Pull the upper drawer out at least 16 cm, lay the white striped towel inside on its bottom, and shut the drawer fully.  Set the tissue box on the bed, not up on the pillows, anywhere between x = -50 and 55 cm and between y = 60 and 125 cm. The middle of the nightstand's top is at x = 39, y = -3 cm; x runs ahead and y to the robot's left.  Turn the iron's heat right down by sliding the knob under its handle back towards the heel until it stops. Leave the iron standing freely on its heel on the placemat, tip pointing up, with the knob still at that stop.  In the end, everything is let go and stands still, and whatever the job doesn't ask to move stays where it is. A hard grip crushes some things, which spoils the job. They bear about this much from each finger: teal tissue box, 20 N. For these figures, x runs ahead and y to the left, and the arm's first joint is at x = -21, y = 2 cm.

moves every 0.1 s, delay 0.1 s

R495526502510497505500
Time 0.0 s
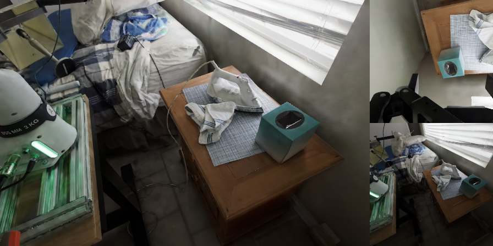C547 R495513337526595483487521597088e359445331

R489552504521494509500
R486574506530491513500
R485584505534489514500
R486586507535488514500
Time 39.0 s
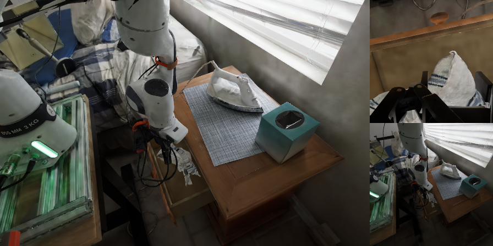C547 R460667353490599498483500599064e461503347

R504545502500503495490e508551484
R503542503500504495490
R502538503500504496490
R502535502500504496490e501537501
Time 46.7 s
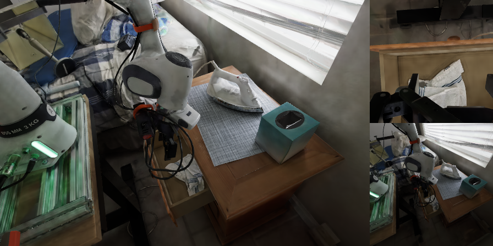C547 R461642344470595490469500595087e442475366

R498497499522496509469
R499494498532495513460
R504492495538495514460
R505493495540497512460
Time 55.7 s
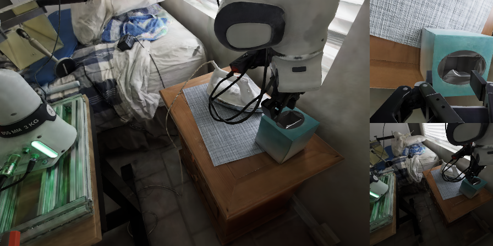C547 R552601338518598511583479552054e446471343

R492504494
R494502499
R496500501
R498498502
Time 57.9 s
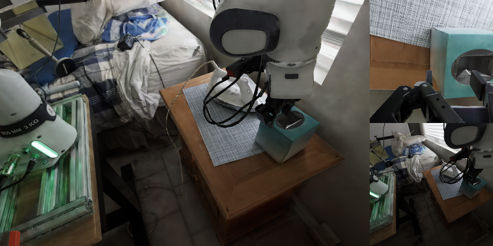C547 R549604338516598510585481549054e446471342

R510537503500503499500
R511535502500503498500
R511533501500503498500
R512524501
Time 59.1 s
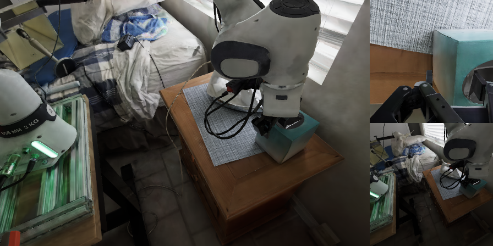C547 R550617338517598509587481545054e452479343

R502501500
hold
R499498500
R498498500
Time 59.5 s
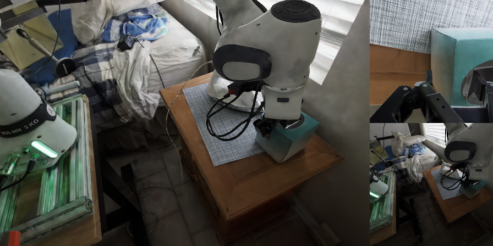C547 R551618338517598509587480546054e453480344

R498498500
R498498500
R498498499
R498498499
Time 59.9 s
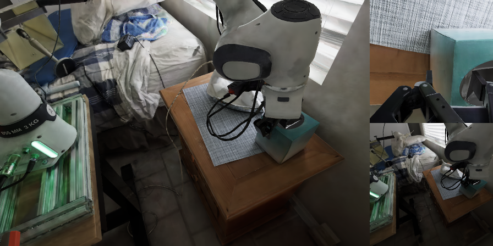C547 R551618339517598509586480546054e453480344

R498499499
R498499500
R497499500
R497499500
R497499500501500501462
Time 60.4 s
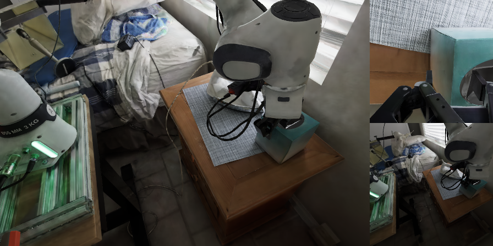C547 R551618338517598509586480546054e453480344

R497499500501500501462
R497499500500499501465
R498499500500499501474
R498498500500500501484
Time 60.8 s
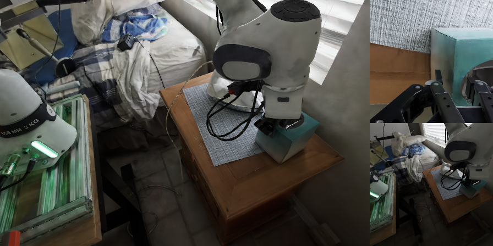C547 R551618338517598509586480546027e453480344

R498498500500500501494
R498499501
R498500501
hold
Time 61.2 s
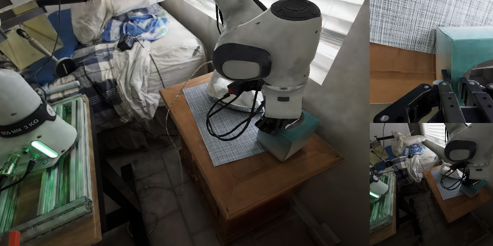C547 R551617338517598509586480546015e452480344

hold
hold
hold
hold
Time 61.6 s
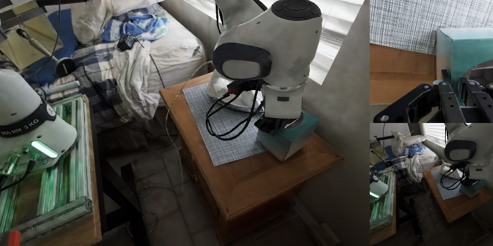C547 R550617338516598509586481546015e452479344

R504497502502500496500
R508494504504500492500
R509484504505500492500
R508476503504500492500
R506462500503500494500
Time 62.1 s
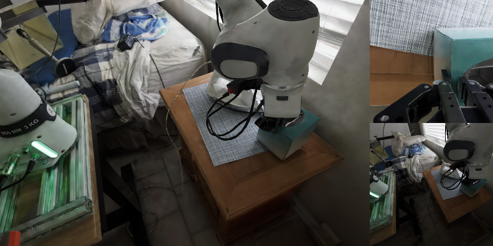C547 R552615340520597512586477546015e451477343

R505450501502500495500
R502442502502500496500
R498439502
R488439507
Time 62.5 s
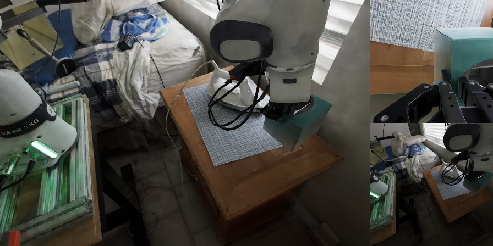C547 R554600340524596514584472546015e445470342

R480442512
R472445519
R467446523
R473462517
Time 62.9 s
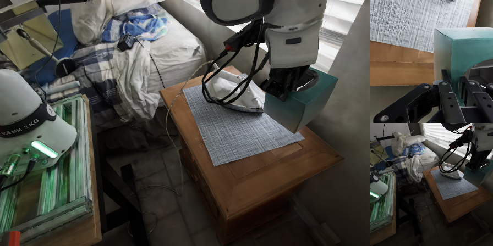C547 R549583345525596515583471547015e436460343

R482478509
R490492500
R496500496499503501500
R500502496
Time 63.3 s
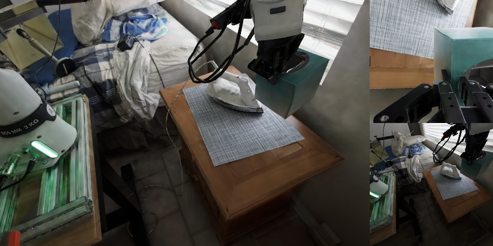C547 R544577347524596515584471547015e429455344

R502501497
R503500499
R504500500
R504500500
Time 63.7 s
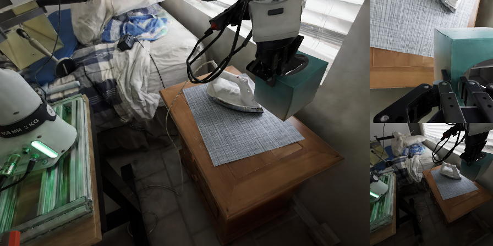C547 R544577347524596514585472545015e429455344

R504500500
R504500500
R504500500
R503500500
R503500500
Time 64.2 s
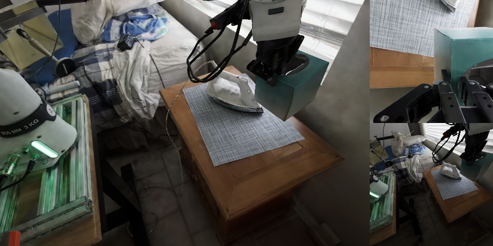C547 R544577347524596514585472545015e429455344

R502501500
R502502500
R501502500
R501502500
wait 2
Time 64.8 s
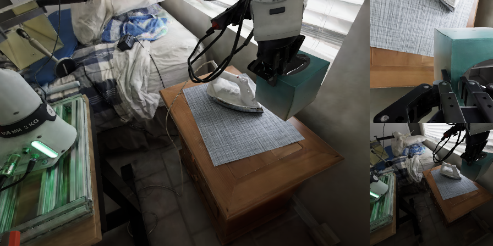C547 R544577347524596514585472545015e429455344

hold
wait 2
R485492514500497500500
R471485528500495500500
R456478541500493500500
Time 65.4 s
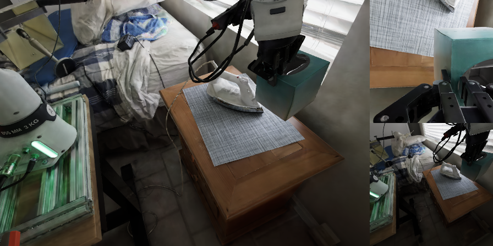C547 R544577349524596514584473547015e427454344

R444471548500492499500
R438469552501491499500
R435470553501491499500
R435476558501491499500
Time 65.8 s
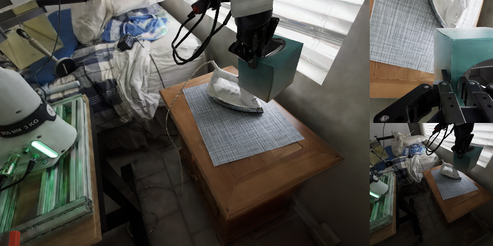C547 R532571365522596516580473554015e418449345

R435481562501491499500
R436485567501491499500
R438488568501490498500
R439489569500490498500
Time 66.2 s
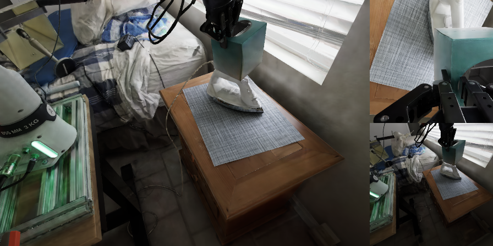C547 R515566387520596518574473562015e407445345

R441489568500490498500
R442490567500490499500
R444491567500491499500
R448495567500491499500
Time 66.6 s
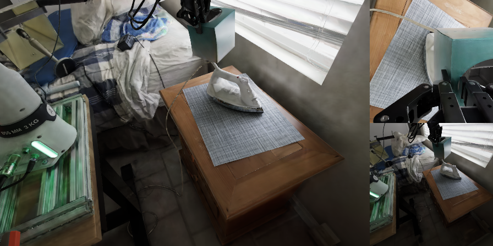C547 R499564410518596520566473570015e401444347

R450499568500491499500
R454504570500491499500
R458507572501491498500
R462511576501491499500
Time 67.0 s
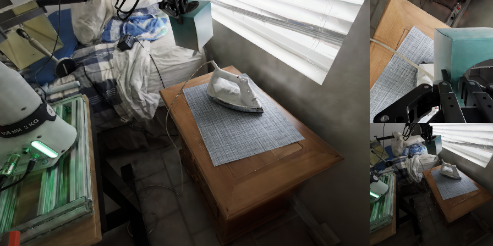C547 R484563432516596522559473576015e400444351

R464513578501491499500
R466515581500490500500
R467515582501490500500
R467515584501491500500
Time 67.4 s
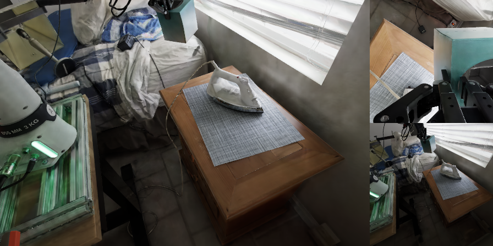C547 R472566455515596523551472582015e403447358

R467515584501491501500
R467516584500491501500e518526548
R467516583500491501500e515529550
R470519579499491501500
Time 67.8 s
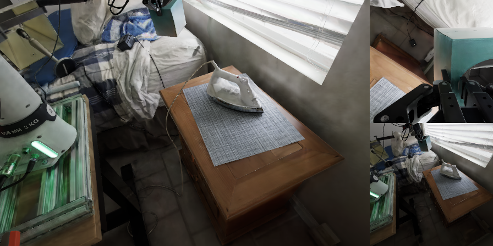C547 R461569477513596526544471585015e408452368

R473521576498492500500
R479525571498493500500
R483527568498494500500
R484529567498494500500
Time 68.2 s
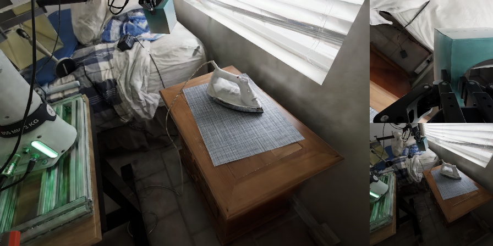C547 R451575498510596528536471588015e411461382

R484530567498494500500
R484530565498495500500
R485531564498495500500
R488533554496496500500
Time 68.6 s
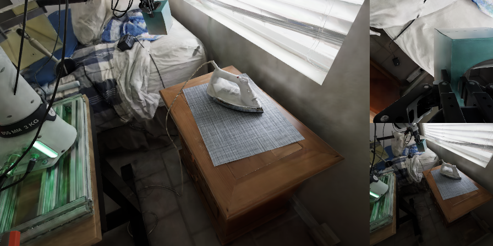C547 R444584518508596527531472591015e413475396

R492535545494497501500
R497537531492498502500
R500538521491499502500
R503535514492499502500
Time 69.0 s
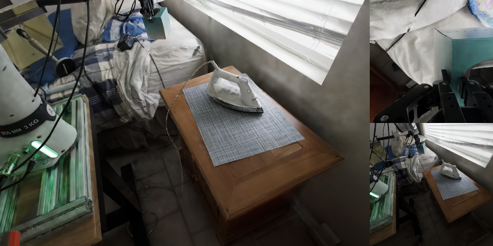C547 R441594526506597522530478593015e413488404

R502532510493499501500
R501526509496498501500
R500522508497498500500
R499513506498497500500
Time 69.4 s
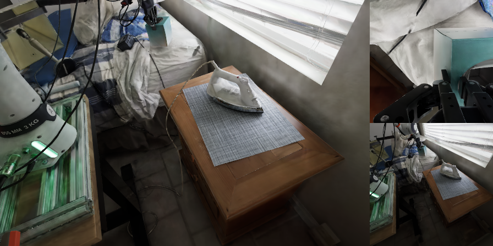C547 R442605528504599516531484594015e413500409

R499505505499497500500
R498500504499497500500
R498497503499497500500
R498497502499497500500
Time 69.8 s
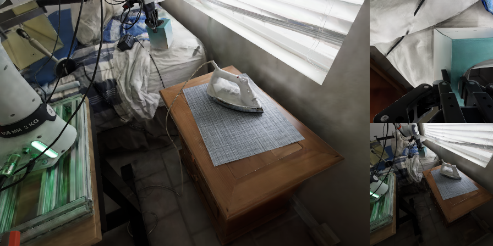C547 R443607529504599516532484593015e413503410

R497497501499497500500
R497498501499497500500
R498499501
hold
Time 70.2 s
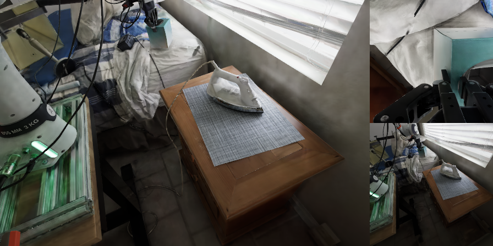C547 R442606529504599515530485594015e413503410

hold
hold
hold
hold
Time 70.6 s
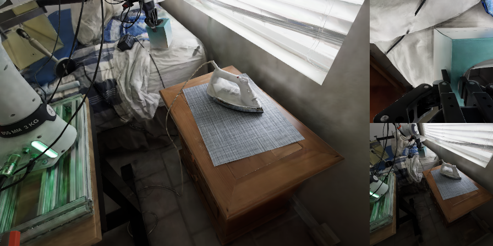C547 R442606529504599515529485595015e412504410

hold
hold
R499500500500500500535
R499500500500500500535
R499500500500500500531
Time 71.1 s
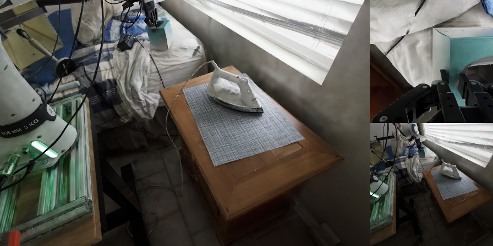C547 R442606530504599515529485594023e412504410

R500500499500500500523
R500500499500500500514
R500500499500500500505
hold
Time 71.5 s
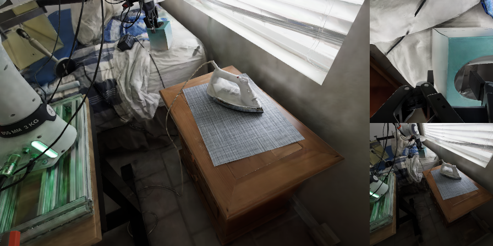C547 R442606530504599515529485594051e412503410

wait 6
R499488498
R499477496
R499465492
R498457486499499500500
R501453470498497500500
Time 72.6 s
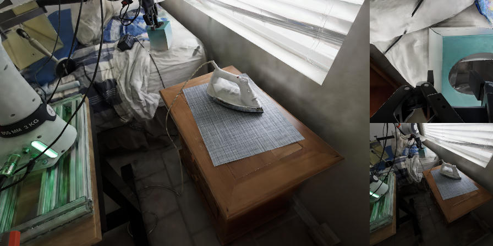C547 R442600531505599516529483594051e412499409

R505451456498495499500
R509451440498492499500
R510450430498491499500
R513456420499487498493
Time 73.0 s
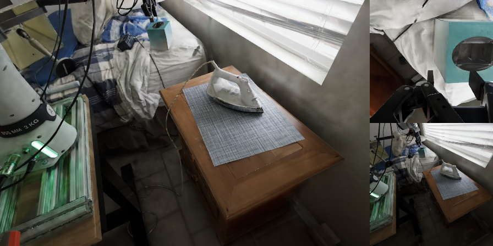C547 R445588523506599515524484596051e413487403

R516463414499483497493
R521474406500479496484
R526482401500475495490
R528488398500473495482
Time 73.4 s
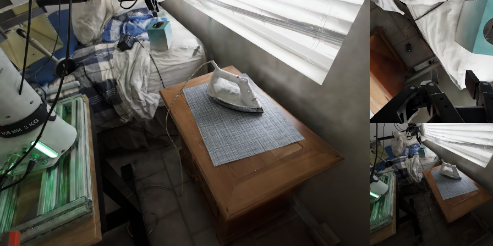C547 R456577498506599514504485599033e415467386

R529489398500472494490
R529489400500472494481
R528488403501472493490
R528488405501472492481
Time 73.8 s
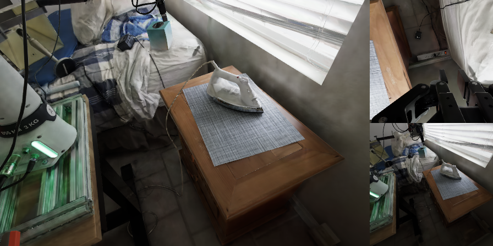C547 R468576473506599515480487597016e415456372

R529489407501473491489
R531495411501476489489
R532500415501480487500
R534506419501484485500
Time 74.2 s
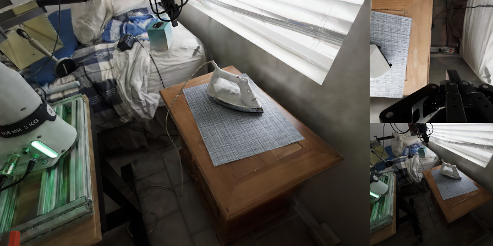C547 R482575444511598518454489588001e411449359

R535510421501487484500
R537512422501489484500
R538513423501489484500
R540513424501489483500
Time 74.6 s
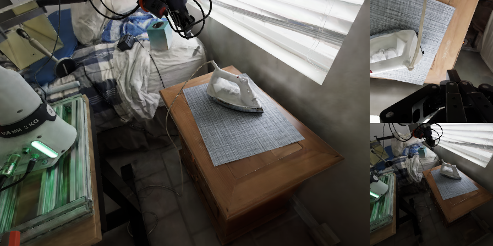C547 R494579423521596520445495583001e411447353

R540512426501489483500
R541514429501490484500
R542517434502490484500
R540525451505491487500
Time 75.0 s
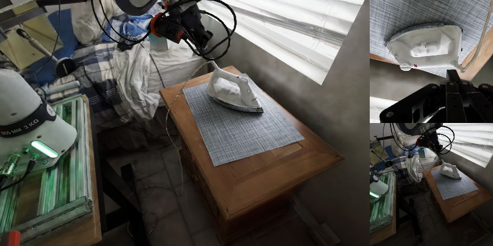C547 R507582398534591523437504578001e416448346

R539531467508491489500
R536539491513492493500
R537543510516492495500
R530531519515494496500
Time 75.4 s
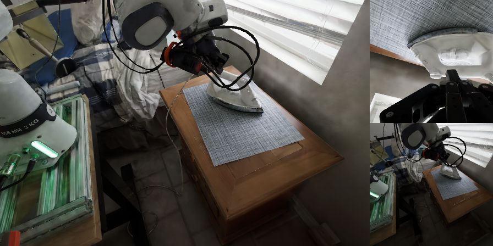C547 R517592383539587528433506574001e429455335

R523517521511496496500
R515503520508497496500
R509493519505497496500
R506489516504497496500
